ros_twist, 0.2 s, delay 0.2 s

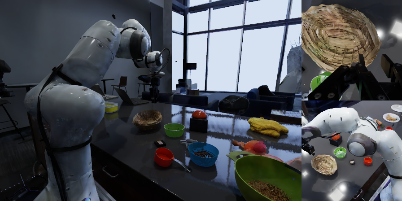R 638 213 150, -24 -10 -97, 92 30 -26, 35. Camera -133 -422 370, 74 64 -21, 65 -76 -2

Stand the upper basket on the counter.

twist: {linear: {x: -0.002, y: -0.001, z: 0.003}, angular: {x: 0.00, y: 0.00, z: 0.00}}
gripper: {position: 0.034}
